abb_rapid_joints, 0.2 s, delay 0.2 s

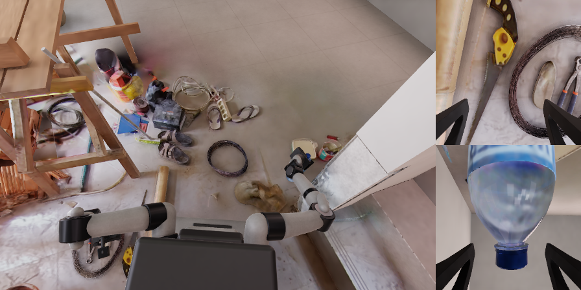R joints -49 64 -63 -86 -73 14 -55, 524 -512 305, 48 -69 -54, 82 57 1, 69. L joints -15 125 -64 -117 -85 -36 7, 51 477 232, -22 -6 -97, -32 95 1, 73. Camera -107 -7 1415, 52 0 -85, 4 -100 3
T_ROB_R: MoveAbsJ [-48.8,64.2,-63.0,-86.0,-73.4,13.6,-54.6], vmax, fine, tool0;
T_ROB_R: g_MoveTo 69.3;
T_ROB_L: MoveAbsJ [-14.8,124.9,-64.4,-116.7,-85.3,-36.1,7.3], vmax, fine, tool0;
T_ROB_L: g_MoveTo 73.2;

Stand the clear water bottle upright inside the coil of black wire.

T_ROB_R: MoveAbsJ [-48.0,62.6,-62.0,-83.3,-74.9,12.5,-52.6], vmax, fine, tool0;
T_ROB_R: g_MoveTo 69.2;
T_ROB_L: g_MoveTo 74.6;
